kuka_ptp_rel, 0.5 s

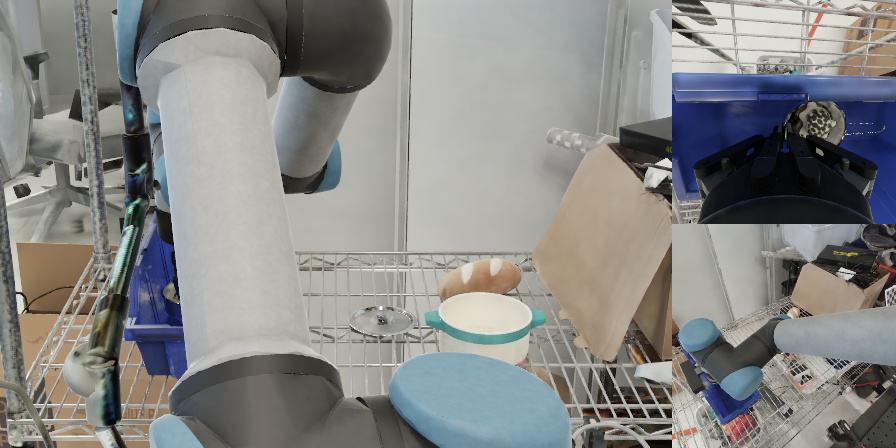R joints -165 -36 74 -134 -91 -78, 723 326 50, 12 1 -99, 99 5 12, 5. Camera -595 68 665, 94 4 -35, 4 -100 0

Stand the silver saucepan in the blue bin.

PTP_REL {A1 -0.01, A2 0.47, A3 0.03, A4 -0.51, A5 0.05, A6 -0.11}
GRIP(18.7)
